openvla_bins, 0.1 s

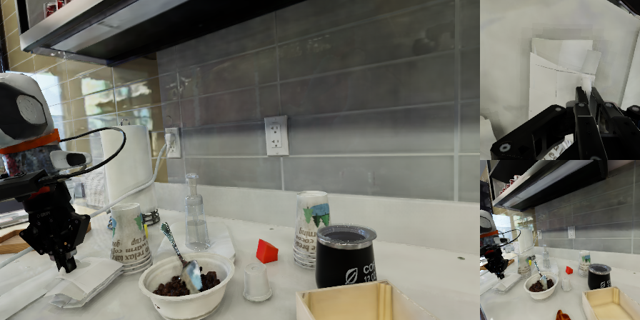R -321 195 523, 25 97 7, -96 23 15, 9. Camera 276, -7 -99 -9

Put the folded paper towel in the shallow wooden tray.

128 128 128 128 128 128 0
